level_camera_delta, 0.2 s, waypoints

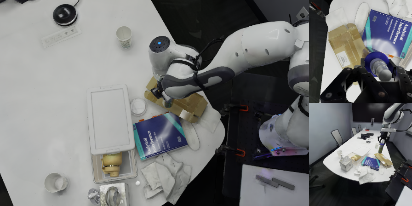R 60 1192 429, 13 98 -15, -82 2 -56, 50. Camera 1483, 0 95 31, 100 0 0

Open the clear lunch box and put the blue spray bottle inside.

R472503471498503501461
